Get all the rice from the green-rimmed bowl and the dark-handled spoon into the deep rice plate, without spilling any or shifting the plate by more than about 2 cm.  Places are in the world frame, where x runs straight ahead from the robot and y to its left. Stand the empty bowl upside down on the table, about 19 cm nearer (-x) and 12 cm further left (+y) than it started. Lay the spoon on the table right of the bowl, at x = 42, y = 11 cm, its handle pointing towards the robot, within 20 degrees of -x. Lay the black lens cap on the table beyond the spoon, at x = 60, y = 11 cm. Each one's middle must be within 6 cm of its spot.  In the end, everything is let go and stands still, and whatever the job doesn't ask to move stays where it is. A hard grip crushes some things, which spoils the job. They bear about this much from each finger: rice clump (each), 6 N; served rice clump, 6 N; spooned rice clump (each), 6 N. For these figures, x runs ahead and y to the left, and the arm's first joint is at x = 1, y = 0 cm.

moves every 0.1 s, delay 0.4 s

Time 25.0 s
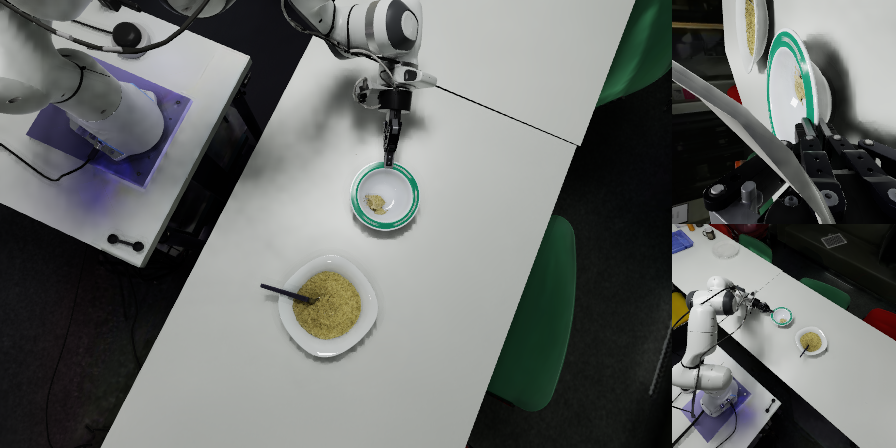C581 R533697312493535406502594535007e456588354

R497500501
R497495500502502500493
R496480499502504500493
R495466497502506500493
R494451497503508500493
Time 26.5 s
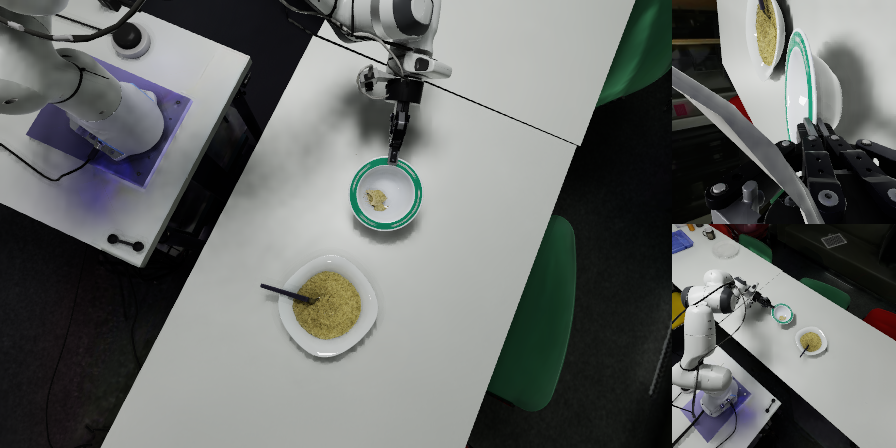C581 R532682310488541410508591540004e452577351

R502497501
R502500501
R502501501
R502501500
R502501500
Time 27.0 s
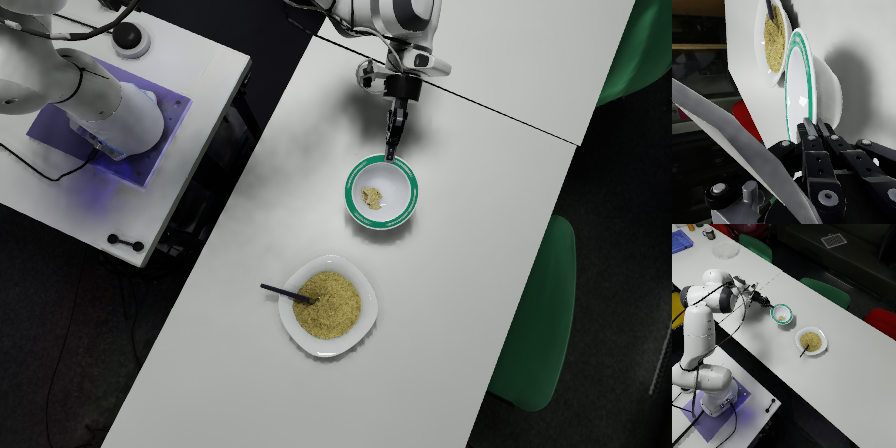C581 R530679310485539409506592539004e451576351

R502502499
R501502499
R501502499
R501502499
R501503499
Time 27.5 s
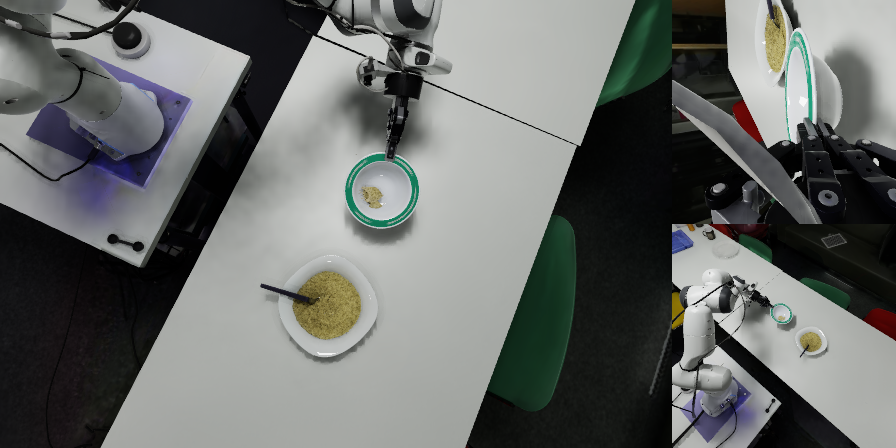C581 R531679311485539409506592538004e451576351

R501502500
hold
hold
hold
hold
hold
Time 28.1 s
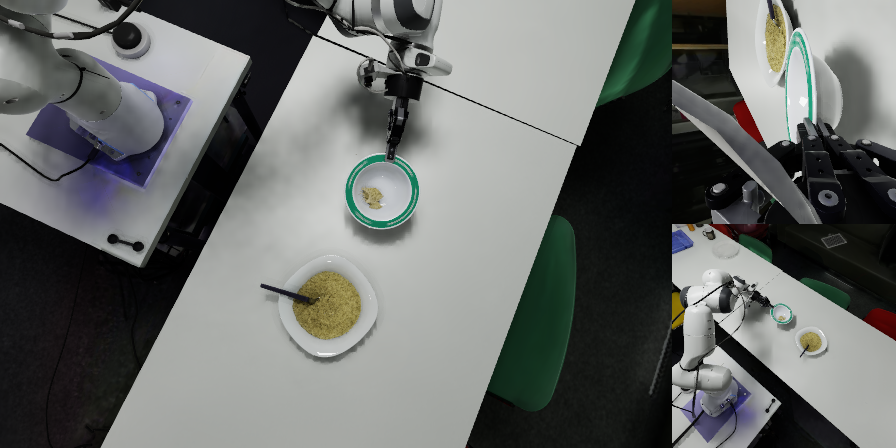C581 R531679310485538409506592538004e452576351

R498498492502502499497
R496495485504503499497
R494491473508506497497
R491487463512509496497
R490485458515509495497
R488483455516510494497
R486483455516510494497
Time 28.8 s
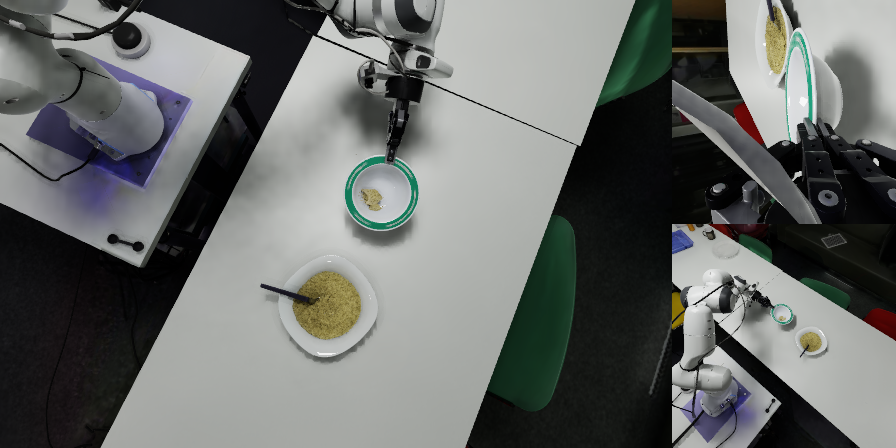C581 R531679308483539410507592538004e452576350

R483483457516510494497
R486488471512506495497
R485488472512506495497
R485488471512506495497
R484487465513508494497
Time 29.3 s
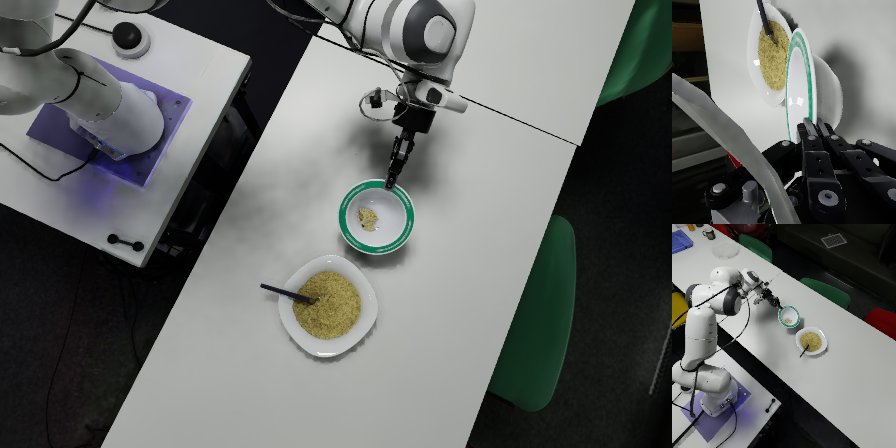C581 R529675294473551418518586548004e450571341

R487489472511506495497
R485488470513505494497
R484488469514505493497
R483488470514505492497
R479487466517504490497
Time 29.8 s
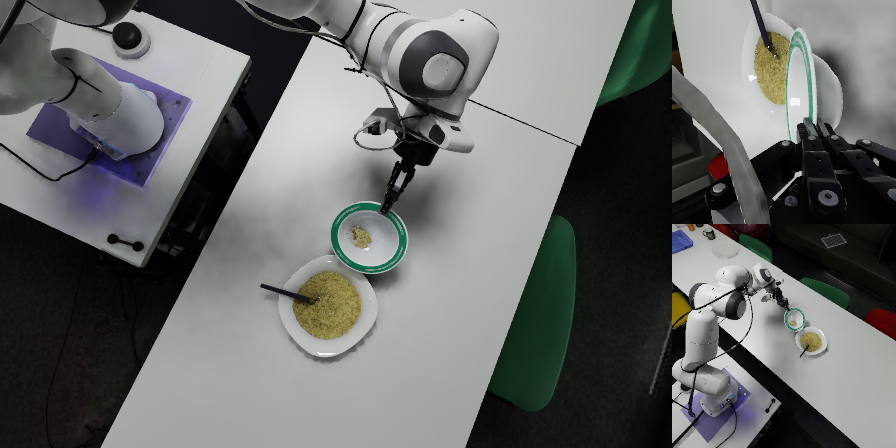C581 R525670279466565431529576558004e445565332

R475487465520502487497
R479490477516500490497
R477489479516499489497
R477490484518499488497
R478492485520499486497
